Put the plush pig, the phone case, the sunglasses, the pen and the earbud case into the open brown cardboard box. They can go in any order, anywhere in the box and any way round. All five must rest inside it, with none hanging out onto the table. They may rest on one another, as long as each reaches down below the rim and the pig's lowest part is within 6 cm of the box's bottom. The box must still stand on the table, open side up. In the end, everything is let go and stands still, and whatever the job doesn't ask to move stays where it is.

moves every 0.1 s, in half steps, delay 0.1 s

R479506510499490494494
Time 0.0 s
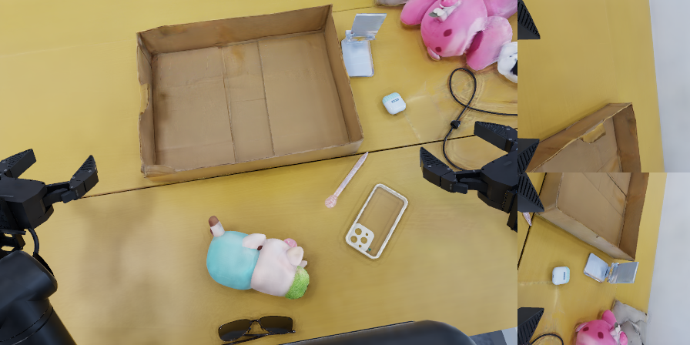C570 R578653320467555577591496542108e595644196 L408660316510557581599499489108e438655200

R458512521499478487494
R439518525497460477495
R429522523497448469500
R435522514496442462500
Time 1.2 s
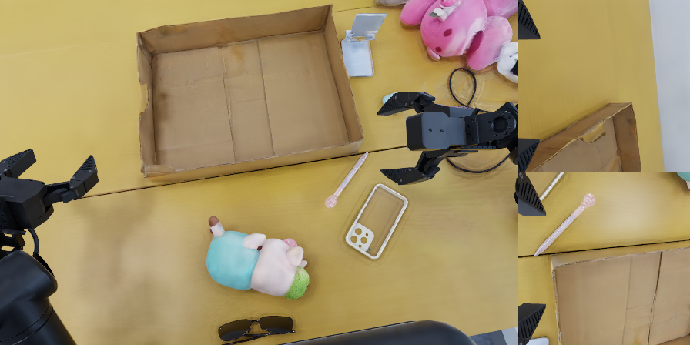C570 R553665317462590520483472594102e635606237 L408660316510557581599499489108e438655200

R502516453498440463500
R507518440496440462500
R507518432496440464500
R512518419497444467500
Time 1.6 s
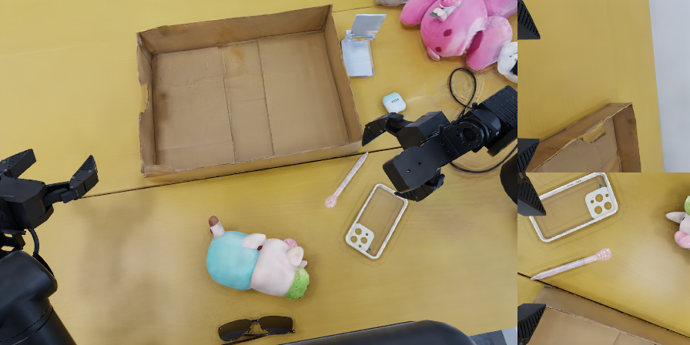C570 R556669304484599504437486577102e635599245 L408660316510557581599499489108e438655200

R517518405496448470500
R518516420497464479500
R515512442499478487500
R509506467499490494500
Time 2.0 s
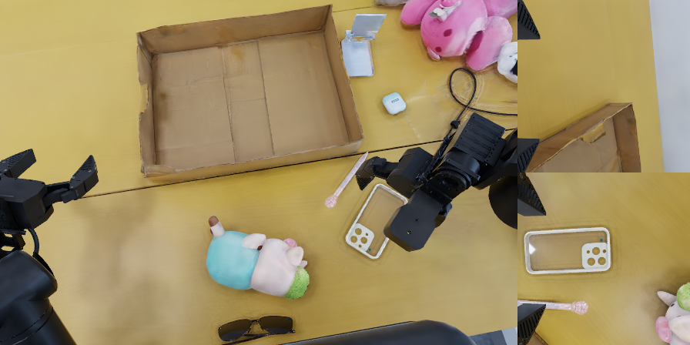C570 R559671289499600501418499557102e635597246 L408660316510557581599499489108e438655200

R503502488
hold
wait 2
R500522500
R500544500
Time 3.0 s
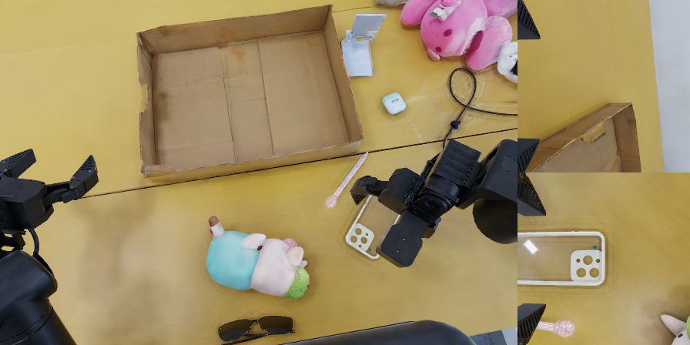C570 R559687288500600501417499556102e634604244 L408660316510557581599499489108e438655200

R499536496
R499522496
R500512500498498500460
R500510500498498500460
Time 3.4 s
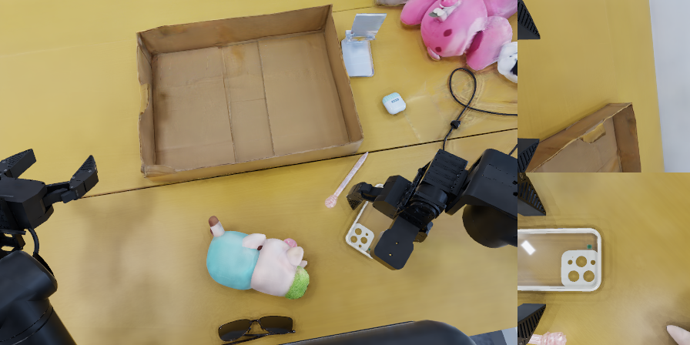C570 R559692288500600500417500555097e633607243 L408660316510557581599499489108e438655200

R500504502500500500460
R500502500500500500460
R500476500500500500460
R498450500500500500460
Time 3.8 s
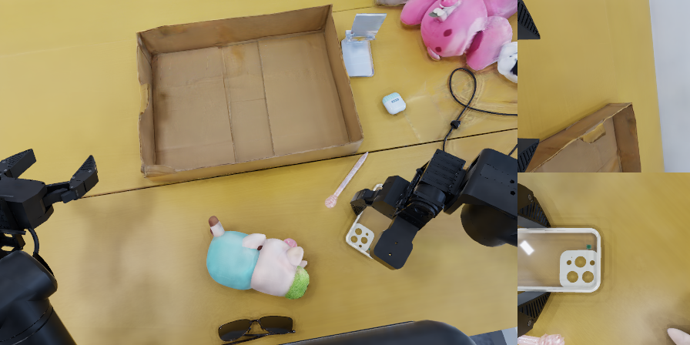C570 R559691287500600499417501555075e633606244 L408660316510557581599499489108e438655200

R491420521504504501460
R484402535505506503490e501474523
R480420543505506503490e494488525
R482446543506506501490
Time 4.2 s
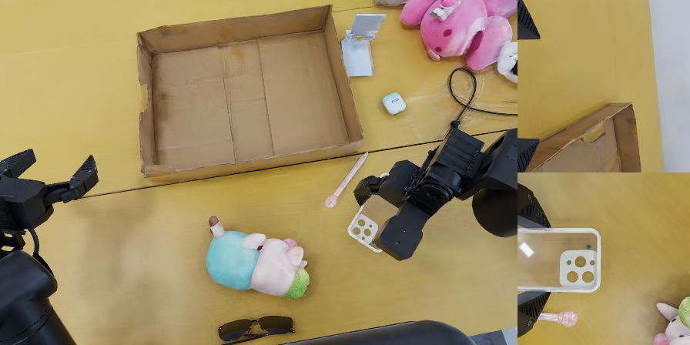C570 R557675292499600501419499558075e633603246 L408660316510557581599499489108e438655200

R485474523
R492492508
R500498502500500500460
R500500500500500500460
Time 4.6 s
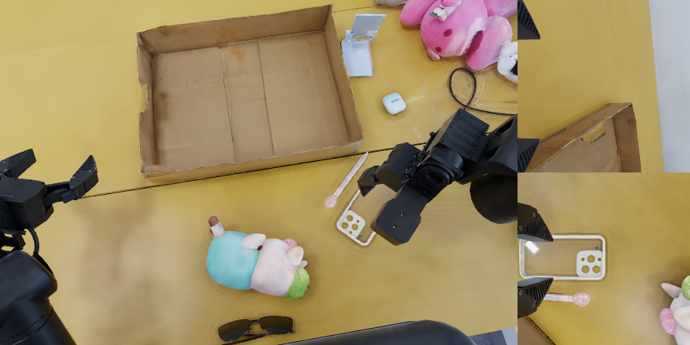C570 R555672295499600502419498559035e632604248 L408660316510557581599499489108e438655200

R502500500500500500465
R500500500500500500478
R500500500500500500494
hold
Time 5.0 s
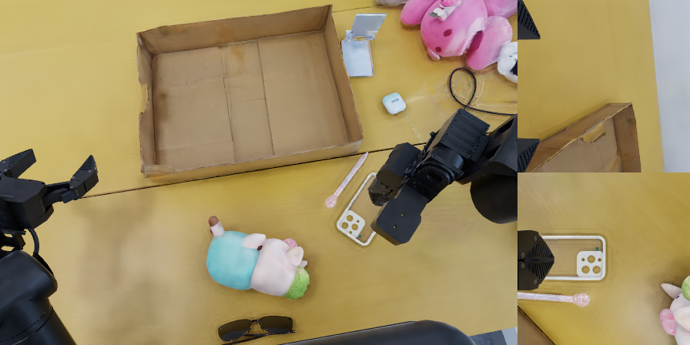C570 R555672295499600502419498559000e632604248 L408660316510557581599499489108e438655200

hold
R500510500500500500540
R500522500500500500540
R501528496498500500540
R501528496498500500540
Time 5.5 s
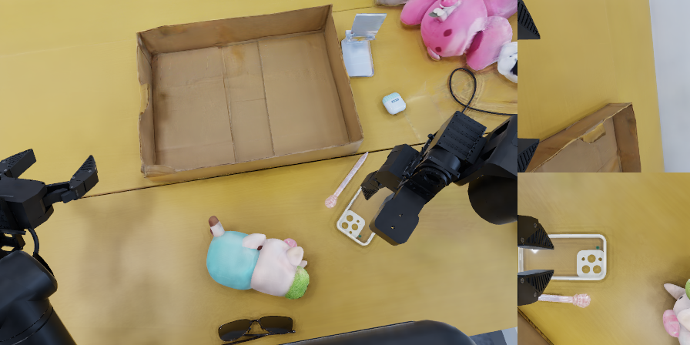C570 R556675295499600502419498559038e632605248 L408660316510557581599499489108e438655200

R500528498498500500540e499498506
R501528496498500500540e498498508
R502526498498500498538
R502526500498500498525
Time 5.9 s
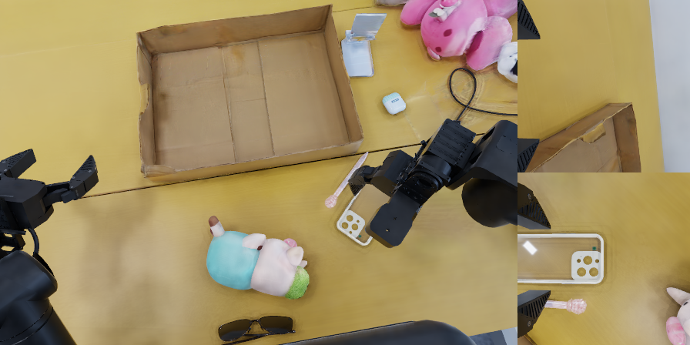C570 R556681295500600501419499559088e631606248 L408660316510557581599499489108e438655200

R500526498498500500513
R500526500
R498540498
R499550496
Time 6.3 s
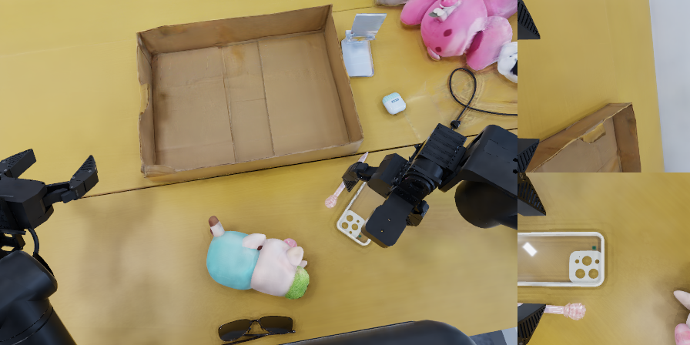C570 R556687295500600501420499559102e630608248 L408660316510557581599499489108e438655200

R499540494e495506503
R501524496e497500505
R502510500500500500460
R502508500500500500460
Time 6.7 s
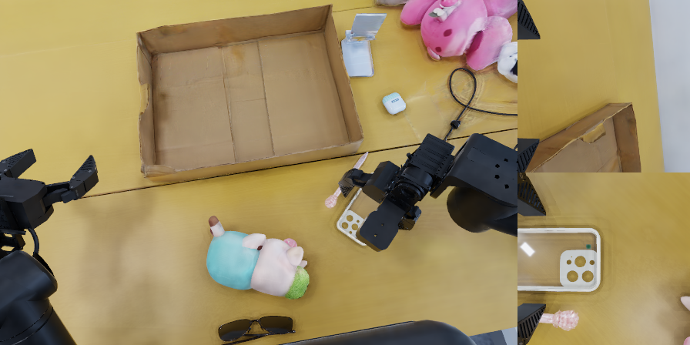C570 R556692294500600500420499559097e629610248 L408660316510557581599499489108e438655200

R502504500500500500460
R500502500500500500460
R498478500500500500460
R500452500500500500460
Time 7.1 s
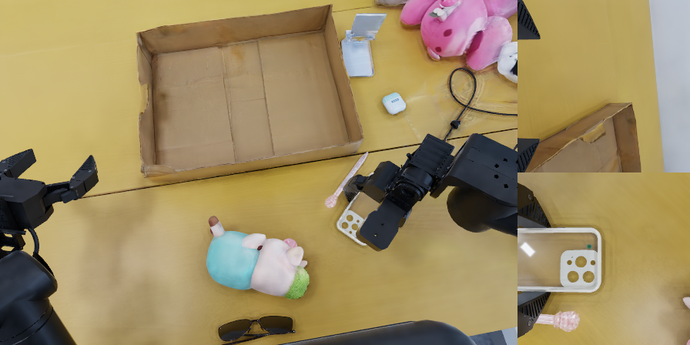C570 R556692294500600500420500559075e629609249 L408660316510557581599499489108e438655200

R495418513502502500460
R491398523504506501490
R485414530507506504490
R485438531505506503490
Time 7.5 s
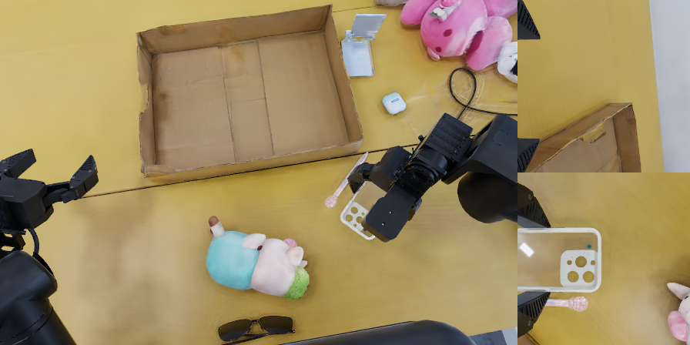C570 R554675297499600501421498562075e630606251 L408660316510557581599499489108e438655200

R492470517
R494488509e500488508
Re503486505
hold
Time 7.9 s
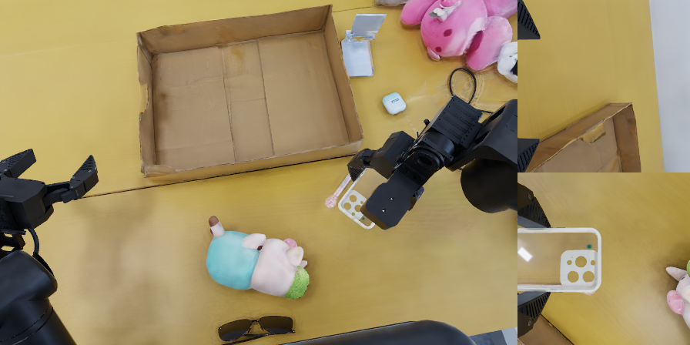C570 R553671299499600502423498563075e630605253 L408660316510557581599499489108e438655200

hold
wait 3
R490484516502504500490
R482466533504506501490
R463458566507510504490
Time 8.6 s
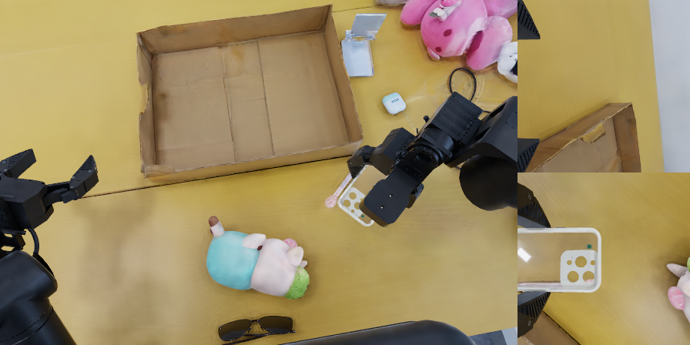C570 R552668301499600502424497565075e627606256 L408660316510557581599499489108e438655200

R449454591507516506490e447520562
R438468605507518508490e435514574
R436478615509518506490
R434494614509520506490
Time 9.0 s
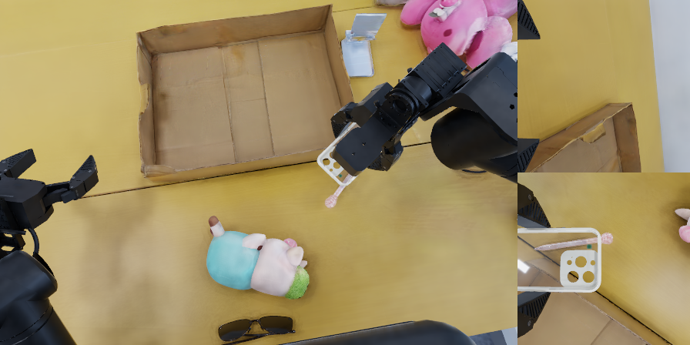C570 R540662322495600509433490574075e615610267 L408660316510557581599499489108e438655200

R432504614509522506490
R434514612507520506490e419492560
R435518610507520506490e420484558
R440520614507520504490
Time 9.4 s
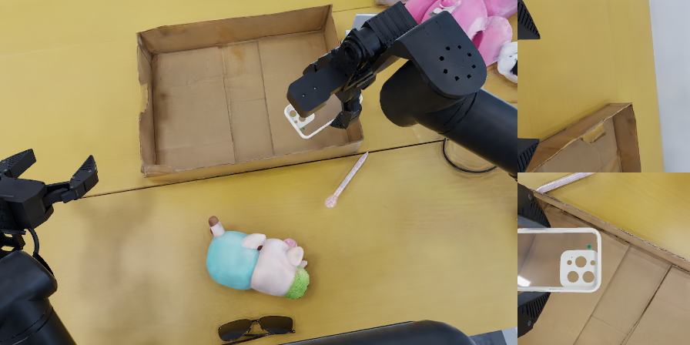C570 R527664346492598515446483583075e597612279 L408660316510557581599499489108e438655200

R436526611507518504490
R439534607505516503490
R440540605505516503490
R453560584503512503490
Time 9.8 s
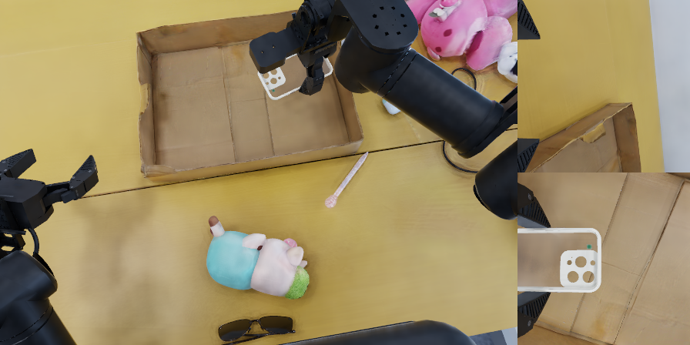C570 R514671369491597522458476587075e577610286 L408660316510557581599499489108e438655200

R464578562502508500490
R485576530
R497558503
R502536498
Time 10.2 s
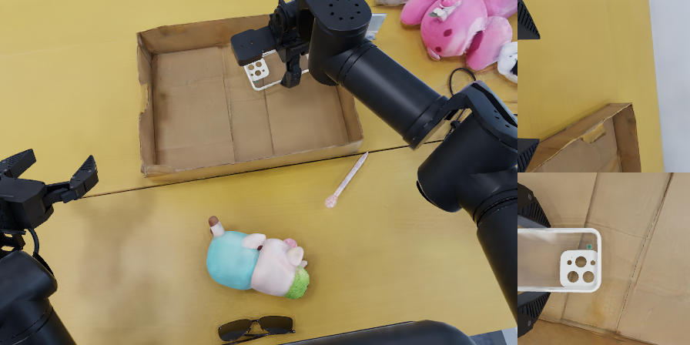C570 R509685377491597524461475588075e561609288 L408660316510557581599499489108e438655200

R503526497
R498512498500500500516
R500508498500500500516
R498504498500500500514
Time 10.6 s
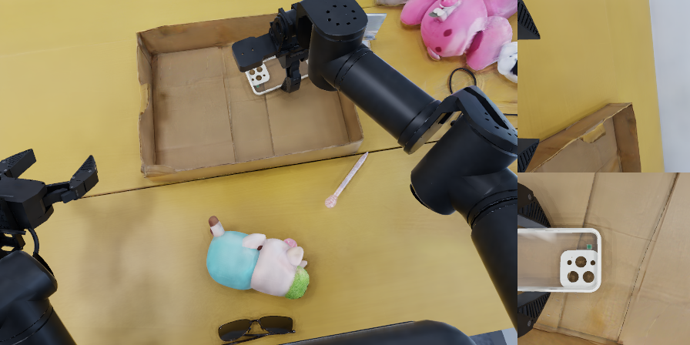C570 R509688377491597523461475589084e560609287 L408660316510557581599499489108e438655200

R500502498498500500507
hold
hold
hold
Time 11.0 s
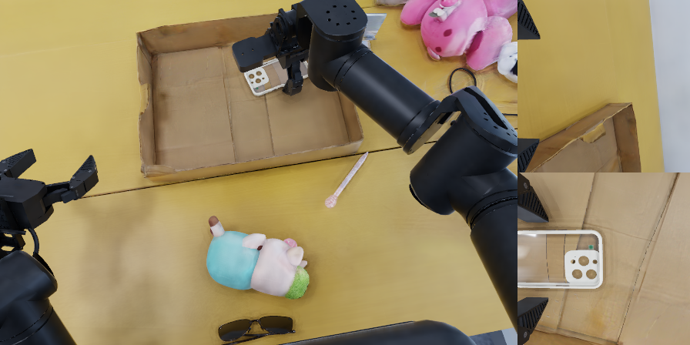C570 R509688377491597523461475589091e561609288 L408660316510557581599499489108e438655200

hold
R503474495
R507446487
R531416478500502500500
R554402469496504499500
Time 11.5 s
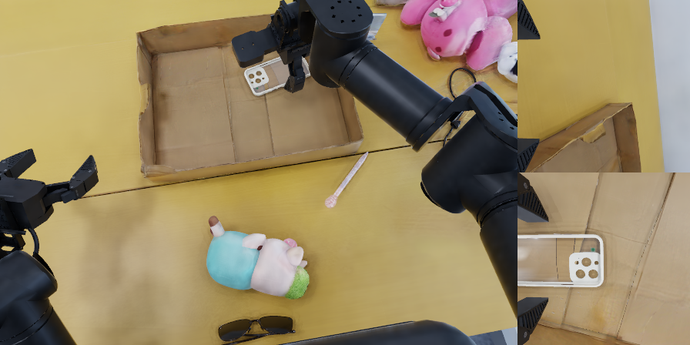C570 R512678373492597521461477589091e568609288 L408660316510557581599499489108e438655200

R589418468492506498479
R612440467490506498479
R632468468488508497483
R636488469489510495493
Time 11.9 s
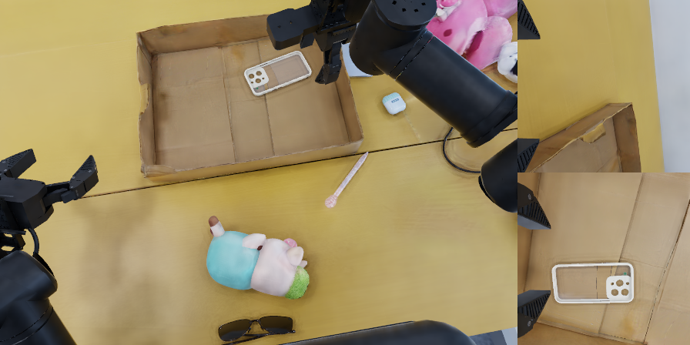C570 R533665366495599514465485592071e587607286 L408660316510557581599499489108e438655200

R638504469487510495500
R636512469487508495500e582476471
R635520473489508495500e576474470
R632522478489508493500
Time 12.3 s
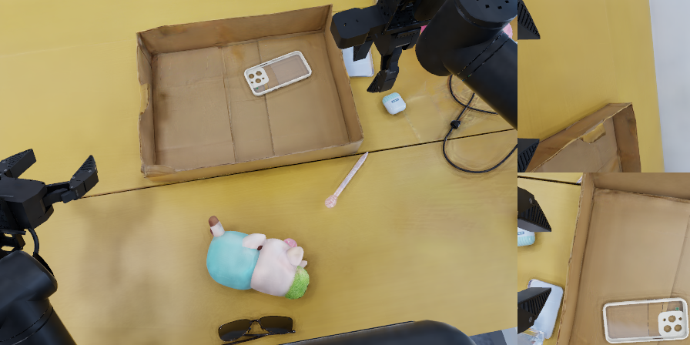C570 R561667359498600505470495595070e603604280 L408660316510557581599499489108e438655200

R600520481493506496500
R575516486494504499500
R536508494
R514502501
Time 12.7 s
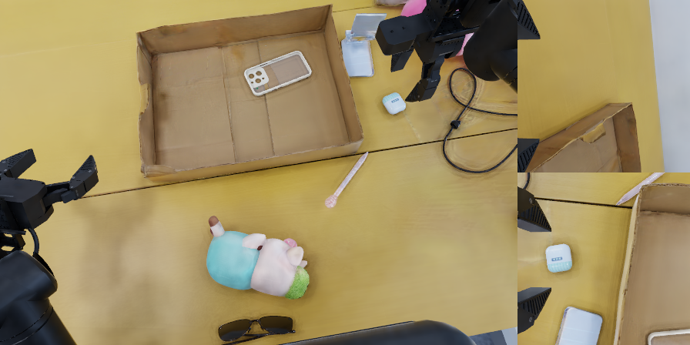C570 R576670356500600500472500596070e611602276 L408660316510557581599499489108e438655200

hold
hold
R500520502502494500500
R500540502502488500500
R501566496498480500500
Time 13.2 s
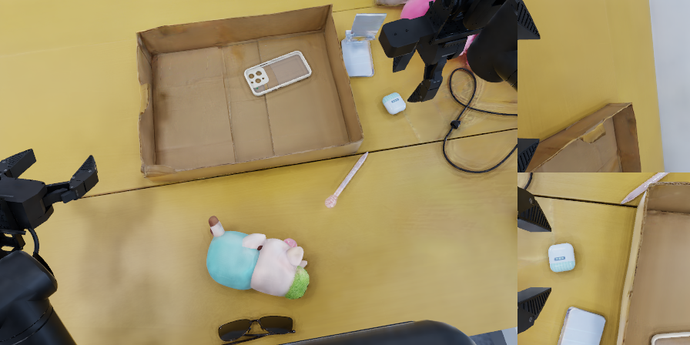C570 R576674357500600501468499595070e611603276 L408660316510557581599499489108e438655200

R501580496498474500500
R503572497498484500500
R505556497
R502536498
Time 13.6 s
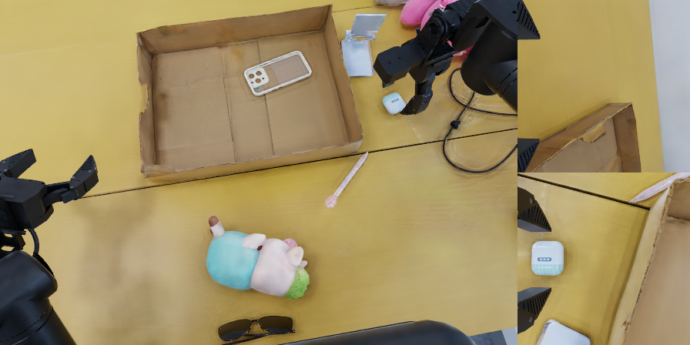C570 R576687357499600501457499590070e608606276 L408660316510557581599499489108e438655200

R503524497
R502514498500500498460
R502510498500500498460
R500506500500500500460
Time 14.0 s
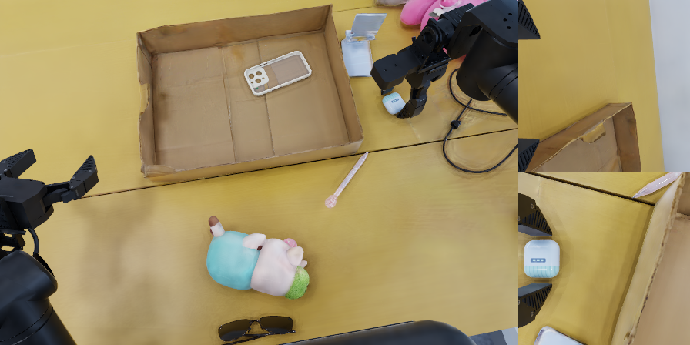C570 R576690356500600501457499590046e608607276 L408660316510557581599499489108e438655200

R500504500500500500460
R498478500500500500460
R498452500500500500460
R477422501502504500490
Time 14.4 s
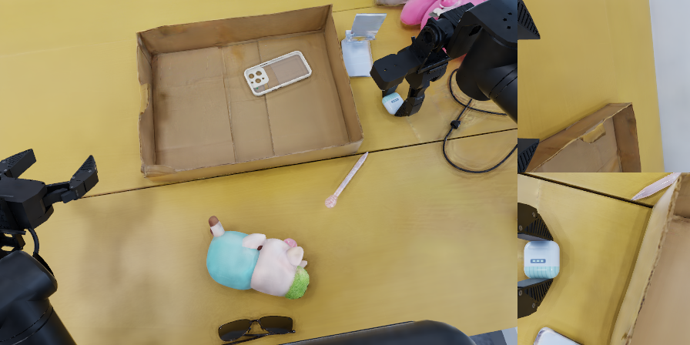C570 R576686356500600500457500590046e608606276 L408660316510557581599499489108e438655200

R456408503502508500490
R442428502502506502490
R444454502502506502490
R467480499e493486511
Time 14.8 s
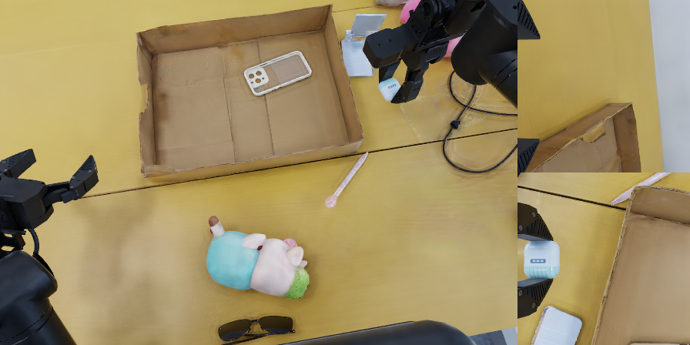C570 R567673355500600500463500593046e608603277 L408660316510557581599499489108e438655200

R489492502e501486506
R505498503
R503500503
hold
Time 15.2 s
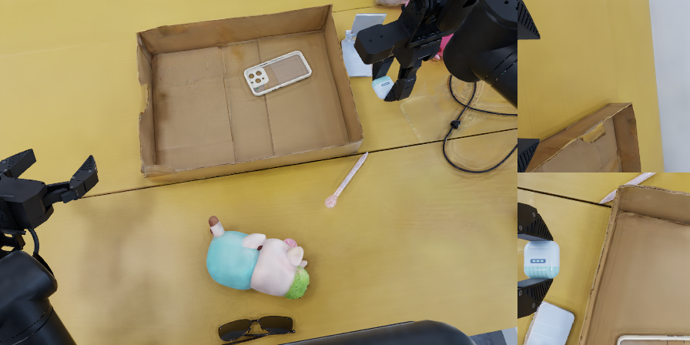C570 R565672355500600500462500593046e607602279 L408660316510557581599499489108e438655200

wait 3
R482488500500502498490
R462476498500506498490
R428458494502508500490
R409446494502512500490
R391448492500512502490e445476537
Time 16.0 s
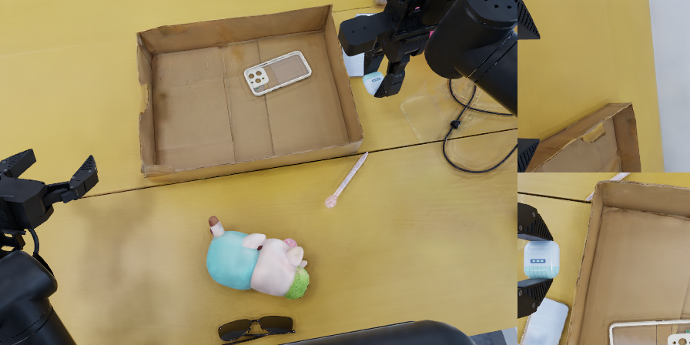C570 R554664355501600501470500595046e602601282 L408660316510557581599499489108e438655200

R387454493500512502490e436470541
R420518499502512498490
R449584497502512500490
R484620490496510499490
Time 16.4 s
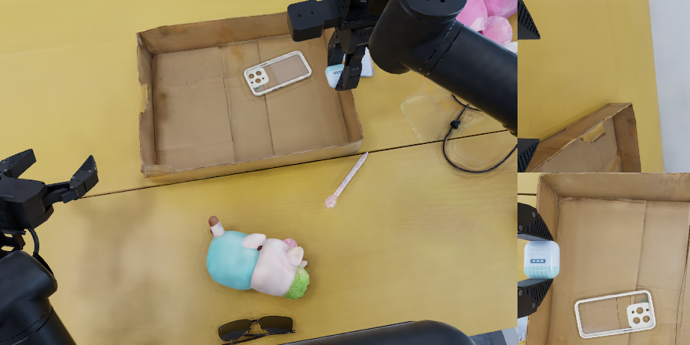C570 R536667355499600502480497598046e591601287 L408660316510557581599499489108e438655200

R496616489496506499490e479538493
R502586492e487524495
R504562493
R498538498
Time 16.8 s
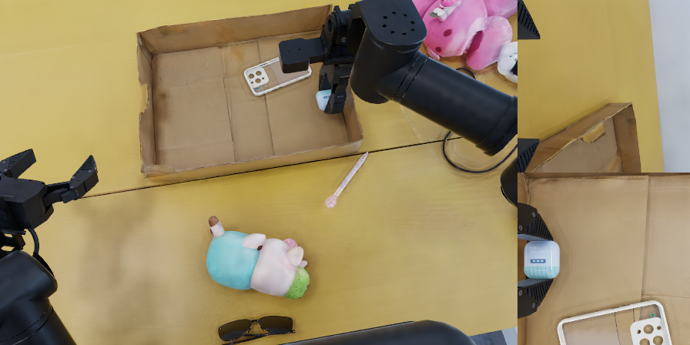C570 R536685355500600502482498598046e588607286 L408660316510557581599499489108e438655200

R499524494
R499512496498498500520
R498508498498498500520
R498504498500500500517
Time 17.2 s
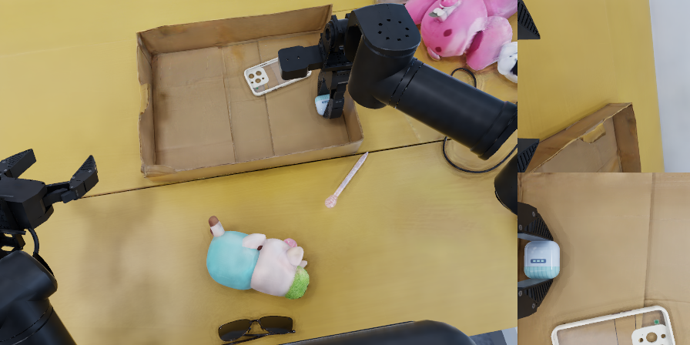C570 R536688354500600501482499598058e587608285 L408660316510557581599499489108e438655200

R498502498500500500507
hold
hold
hold
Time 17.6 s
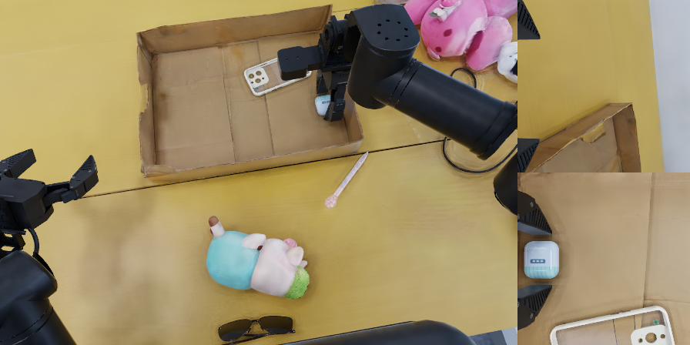C570 R536688354500600501482499598064e588608285 L408660316510557581599499489108e438655200

R500474498
R500446498
R501414476502488500500
R504400446502476500500
R509416412502460500471
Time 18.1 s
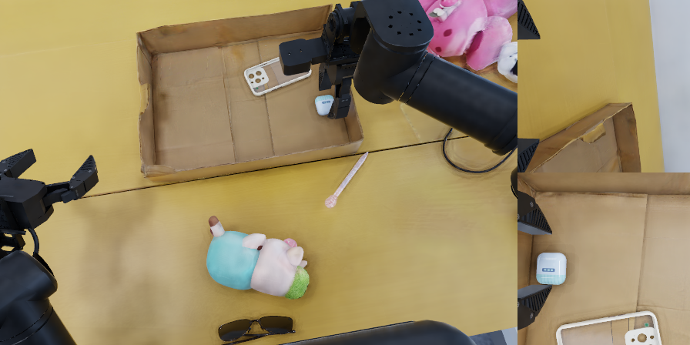C570 R536674347500600500474500596064e595603284 L408660316510557581599499489108e438655200

R512438390502450500471
R516460372500448500478e593462457
R515472368500446500492e584462453
R517490377502450500500
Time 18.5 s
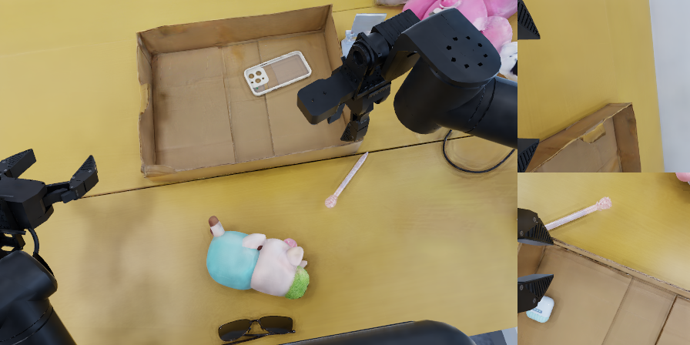C570 R539664322500600500439500580036e612597277 L408660316510557581599499489108e438655200

R514506380500456500500
R511530414498470500500
R506546454500482500500
R504532480500492500500
